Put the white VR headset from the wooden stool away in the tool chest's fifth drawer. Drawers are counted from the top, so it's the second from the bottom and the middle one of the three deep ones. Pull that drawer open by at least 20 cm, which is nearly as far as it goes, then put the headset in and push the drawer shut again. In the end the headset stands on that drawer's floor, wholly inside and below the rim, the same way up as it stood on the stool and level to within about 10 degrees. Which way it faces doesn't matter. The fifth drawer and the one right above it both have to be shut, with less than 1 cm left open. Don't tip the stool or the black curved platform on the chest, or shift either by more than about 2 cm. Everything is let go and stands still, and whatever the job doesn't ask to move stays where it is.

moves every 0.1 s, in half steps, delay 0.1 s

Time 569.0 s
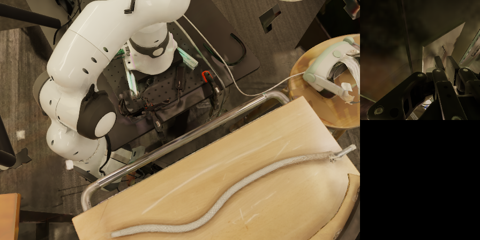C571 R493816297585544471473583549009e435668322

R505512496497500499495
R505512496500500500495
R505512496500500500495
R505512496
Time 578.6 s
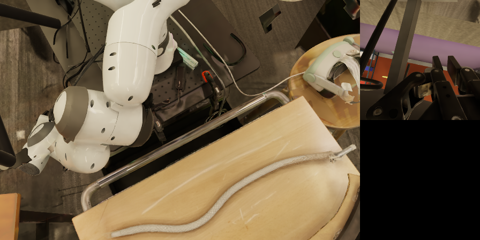C571 R375777367493552585406525477016e460654307

R549276496530478471500e581340477
R601292492523488455500
R636306485515494442500
R671332482507496430510
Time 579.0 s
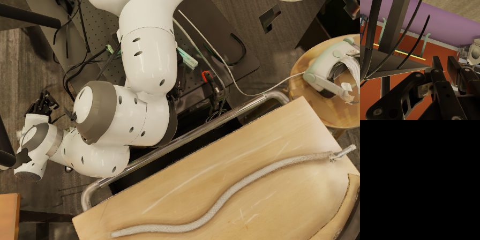C571 R379746365486537592411537472016e475638304

R692352477500496424510
R711376475493494416516
R719392474490494411508
R723406473481490405514
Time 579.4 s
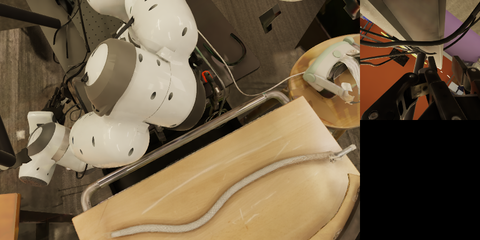C571 R404724360498536593428564474031e486612308

R723416473479488404507
R724424470472486402513
R725430468468484403507
R725434466462482405515
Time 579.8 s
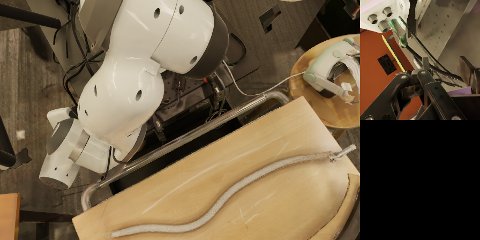C571 R436713356511539591463587467045e490587322

R727436465459482406509
R729438467457482409514
R728438471456482411507
R725442480455480416514
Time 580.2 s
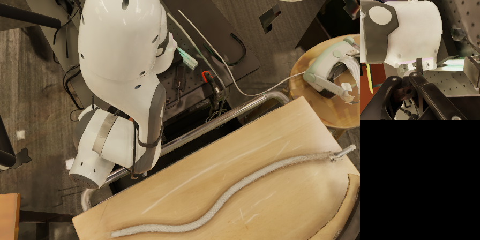C571 R470705350524545586507588452061e486569340

R722444490455480420507
R719448499454480425513
R717454506453480427507
R714468511450484432515
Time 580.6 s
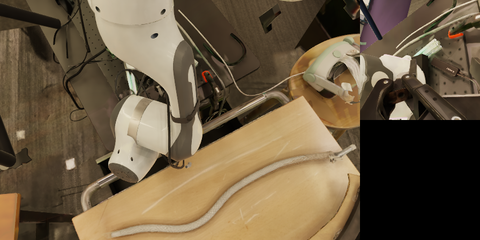C571 R505696348537548580544567440074e482561355

R711478513448486437509
R708490518446490444508
R705496521444492447500
R703504528442496452500
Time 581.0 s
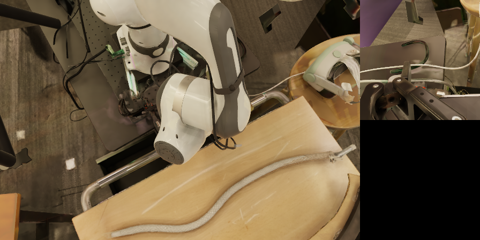C571 R540691350550549571565534432086e483558365

R700510531439498457500
R694516539437502462500
R692520546434506467500
R686520561432510474500
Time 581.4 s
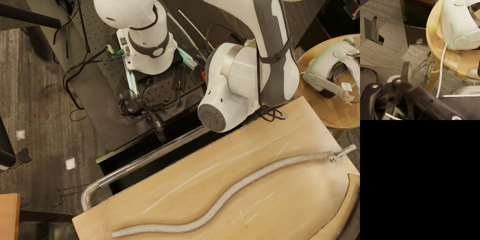C571 R573691357564552557568497427087e488557370

R684520572430514481500
R646522572442514490500
R611524569451512499500
R560528535468508504500
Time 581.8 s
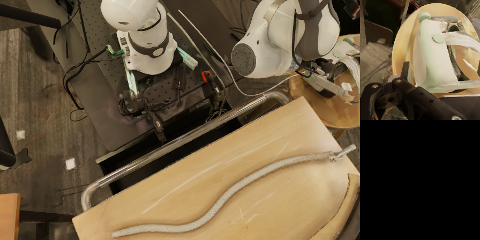C571 R601689370575555536560466427087e495558377

R526528502477506508500
R503526478486504509500
R492524469488504508500
R491520473490502508500
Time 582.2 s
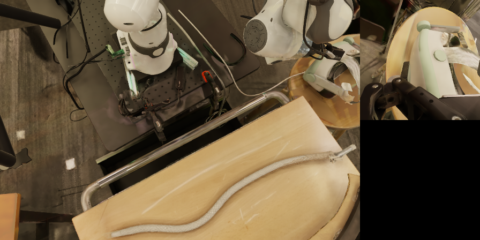C571 R607690376576557530558461429087e499559378

R489520474490502508500
R492516482492502507500
R494512489496500506500
R497506499
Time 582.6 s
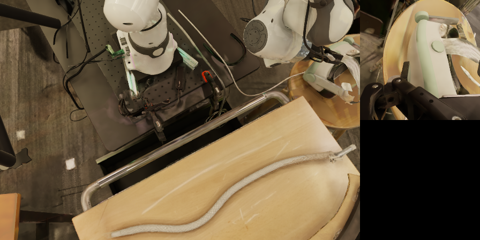C571 R606692372575560527558459429087e500559378

hold
hold
hold
hold
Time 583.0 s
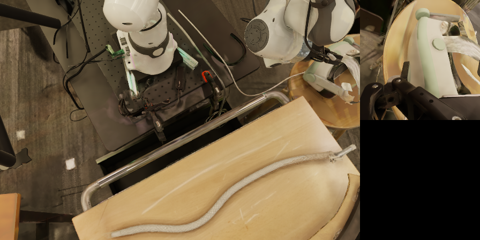C571 R606693372574561527559460430087e501559378

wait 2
R518516511501498497500
R537534522503494497500
R552550529503492497500
R559558531504492494500
R551552525504496494500
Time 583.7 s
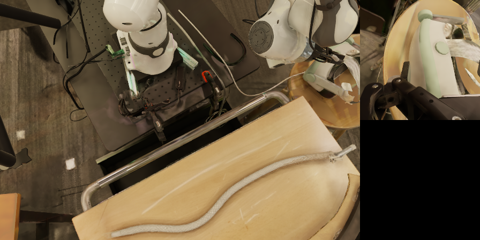C571 R609696375574561529560460431087e505561377

R545546521504498494500
R540536518503500495500
R537528517502500493500
R530518515502500493500
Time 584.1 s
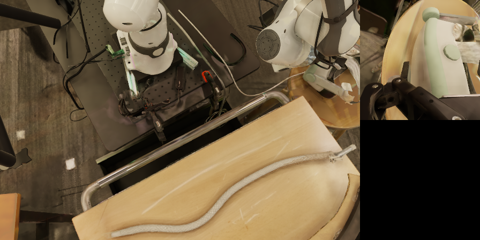C571 R614703377573561531562461432087e514565374

R526514515502500493500
R523512511
R523512511
R523512511
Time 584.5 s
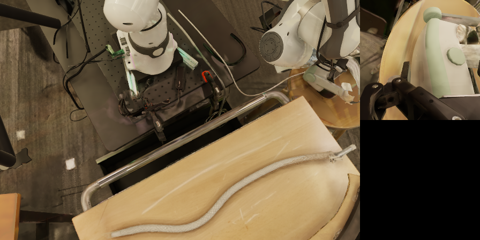C571 R617706378573560532562460432087e517567373

R523514513
R521512512
R518508511
R513504508
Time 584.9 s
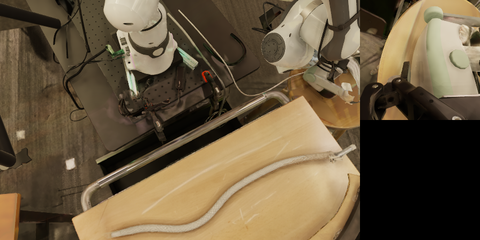C571 R619708379573560532562460432087e520569373

R511500507
R508498506
R508496506
R506498504
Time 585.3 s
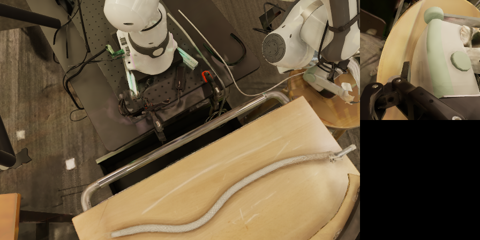C571 R620708379574560532562460432087e521570373

hold
hold
hold
hold
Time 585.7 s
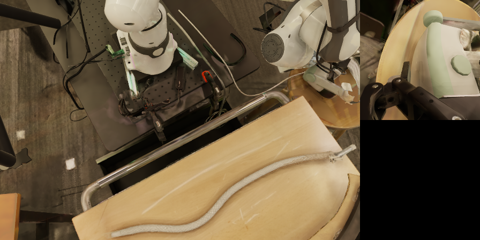C571 R621708380575558532561459432087e521570373

hold
hold
hold
hold
R498498501501500502460
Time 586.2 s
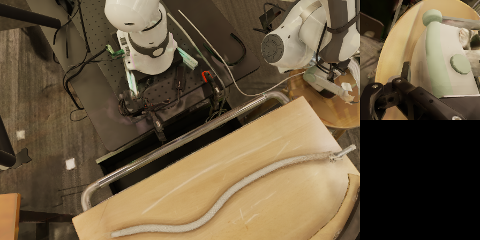C571 R621708380575558531561459432087e521570373

R498498501501500502460
R498498501501500502460
R498500501501500502460
R496502506501500502460
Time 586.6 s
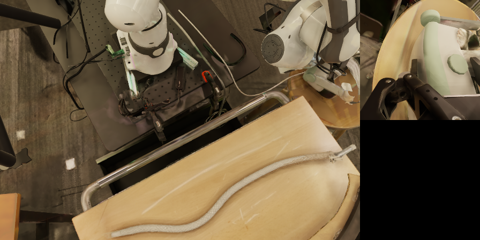C571 R621708379575558531560459432069e521570373

R496502506501500502460
R496502506501500502460
R496502506
R496502506
R496502506
R496502506
R496496506
R496488506
R496480506
R495470504
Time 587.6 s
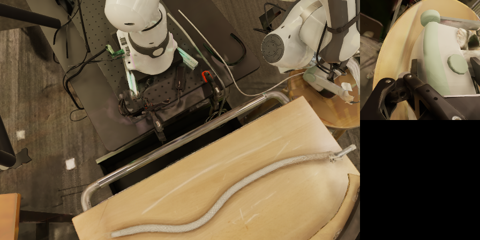C571 R621708379575558531560459432069e521570373

R485462494
R477454482
R463448466
R457444453
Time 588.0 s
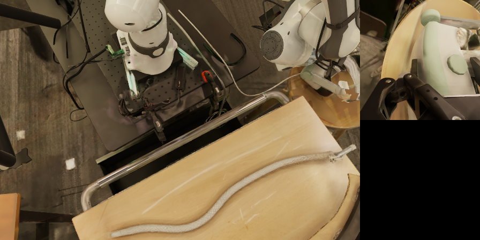C571 R619707381574560532561461431068e519568374

R450446445
R457454447499502496460
R457464445497502497460
R459472446497502497460
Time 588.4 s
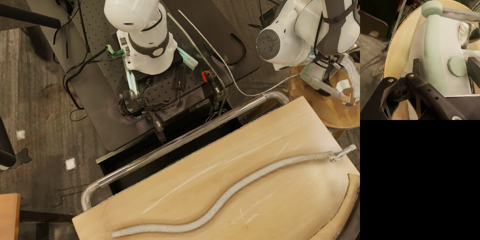C571 R615702379574559532562461432064e514565375

R459480446497502497460
R461484445497502499460
R461488445
R460490444
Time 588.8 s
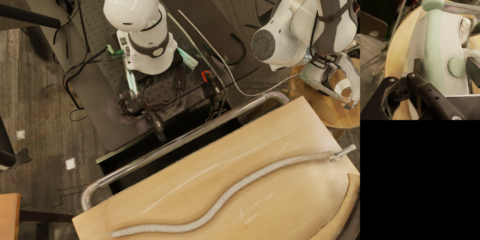C571 R612700377574559533561460432062e510563375

R460492444
R460494444
R465498446
R469500449
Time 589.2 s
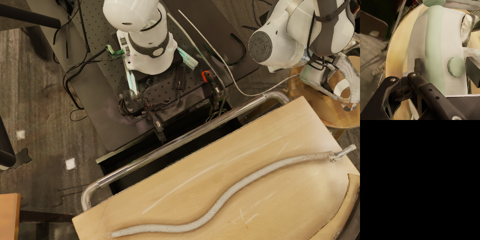C571 R610699376574558533561460432060e508562375

R474502454498502501460
R477504457498502501460
R478506459498502501460
R478506459
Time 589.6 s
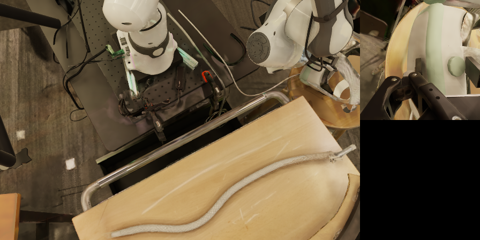C571 R609698375575558533561460432059e507562375

R479506461
R482508464
R482508466
R485510467
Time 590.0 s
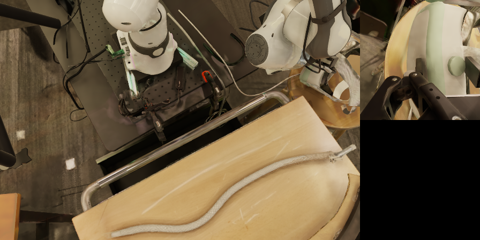C571 R608698374575558533561460431058e506562375

R485510467
R485510467
R485508467
R485510467
R485508467
R485508467
R485508467
R485508467
R485508467
R508504468
R532500468
R532500468
R541502463492504503490
R546502460489508506490
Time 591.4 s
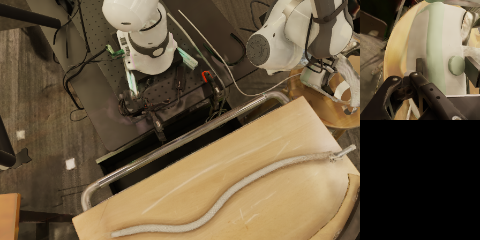C571 R609698373575558532561460432053e507562375

R544504460484510508460
R541504463480512509460
R500500500500500500467
R500500500500500500478
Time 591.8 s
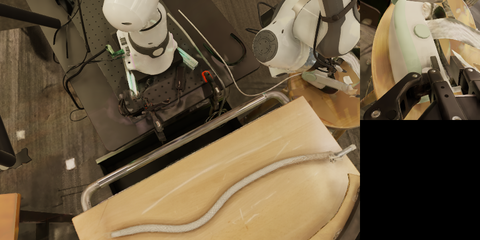C571 R610699368573563526560459432017e508562374

R498500501502500499488
R507492496
R513488496
R515488495
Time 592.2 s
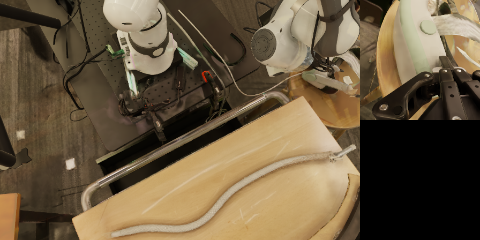C571 R608700368572565526561460432000e508562375

R515488495
R514484504502492493540
R515480514504486492540
R513478525506480492540
R509478533508476491540
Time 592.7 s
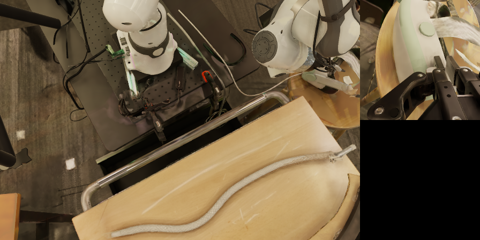C571 R609699369572564528562459434017e508562374

R506478536508476491540
R504478537510476491540
R504482537510476491540
R506486538508478493537
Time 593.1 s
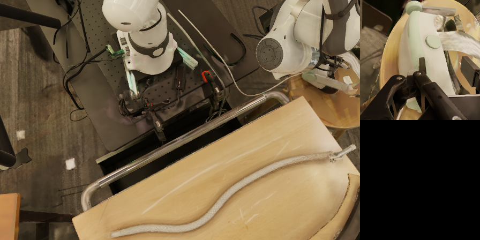C571 R610698373570561538568459440055e508562374

R516506537506484494527
R526522535505490496518
R526526529505492496508
R536532526503494497500
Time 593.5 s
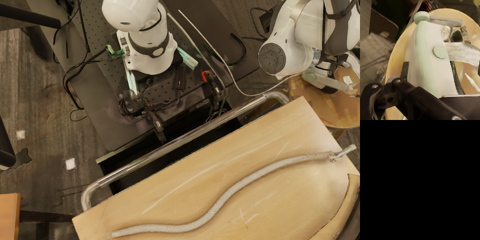C571 R610698377568559544572459443087e509563374

R541532522501496496500
R543532522501496496500
R539524517500498494500
R537522515500498494500
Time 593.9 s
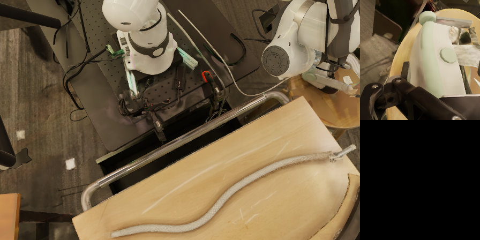C571 R612702380567559546573461444087e513565372

R536518513498500494500
R536516513498500494500
R536516513498500494500
R533518512498500494500
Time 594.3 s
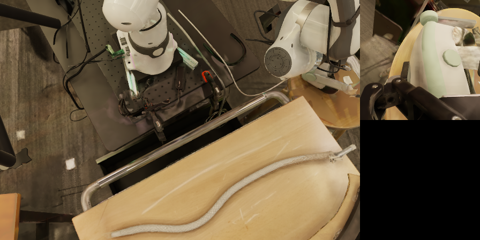C571 R614704381567559546573461444087e516567372

R531518511498500494500
R528514508498500494500
R525510506498500494500
R523506505498500494500
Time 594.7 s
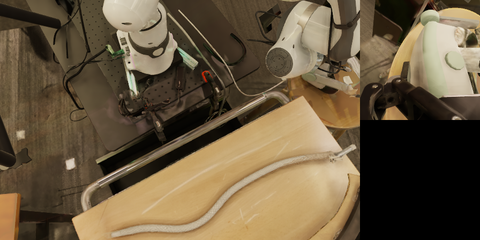C571 R616706382566559546573461444087e518568372

R523504505498500494500
R523502505498500494500
R521502506498500494500
R519504506
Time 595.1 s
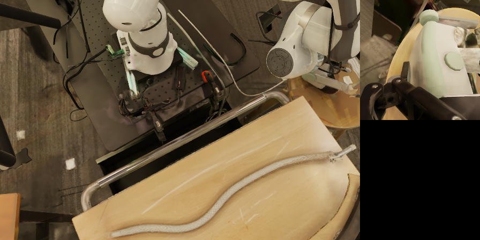C571 R617706382567558546573460444087e519569371

R512504504
R507504502
hold
hold
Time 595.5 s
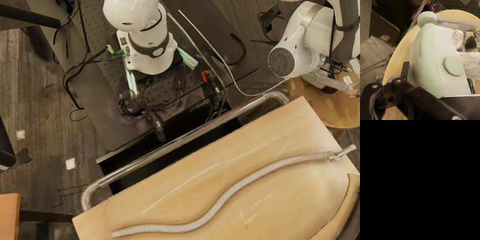C571 R619707383568558546572459445087e520570371

R497496499
R497496499
R497496499
R497496499
R497496499
R497496499
R497496499
R497496499
R492500501
R486504502
R486504502
R486504502
R488502502499500498460
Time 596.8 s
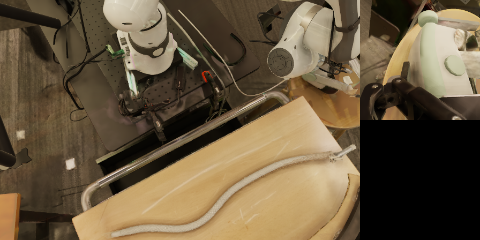C571 R618708383568557546572459444087e521570371

R490500501499500498460
R492500501499500498460
R496498499500500500460
R496498499500500500460
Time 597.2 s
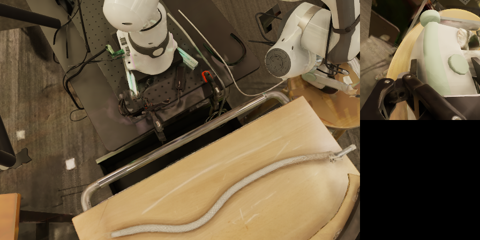C571 R618708383568557546572458444070e521570371

R496498499500500500460
R496498499500500500460
hold
hold
